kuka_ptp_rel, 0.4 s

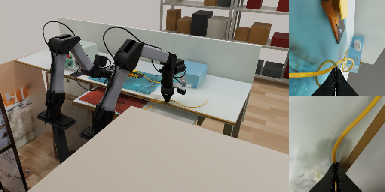R joints -22 120 96 -63 -1 42, 381 -303 60, 4 0 -100, -90 -43 -4, 4. L joints -7 107 44 40 20 -82, 466 37 94, 82 -45 -36, 32 -16 93, 2. Camera -669 -777 724, 75 44 -49, 51 -86 0

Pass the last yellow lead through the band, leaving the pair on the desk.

R: PTP_REL {A1 0.08, A2 0.13, A3 0.16, A4 0.11, A5 0.00, A6 0.19}
R: GRIP(0.0)
L: GRIP(0.0)
